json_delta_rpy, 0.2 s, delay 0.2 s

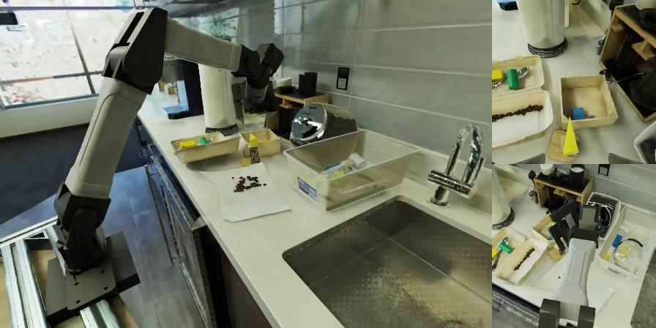R 523 183 176, 40 72 -57, 89 -45 5, 73. Camera 73 -462 418, 47 76 -45, 83 -56 -6

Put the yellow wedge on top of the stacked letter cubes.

{"arm": {"position": {"x": -1.4, "y": -2.6, "z": 0.8}, "rotation": {"roll": 0.2, "pitch": 0.4, "yaw": 0.1}, "grip": 1.00}}
